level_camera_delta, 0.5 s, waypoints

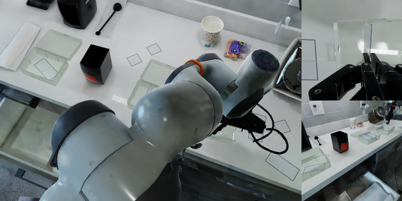R 258 874 376, -2 100 0, -96 -2 28, 5. Camera 962, 0 89 45, 100 0 0

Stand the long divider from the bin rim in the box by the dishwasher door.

R505498500499498500495
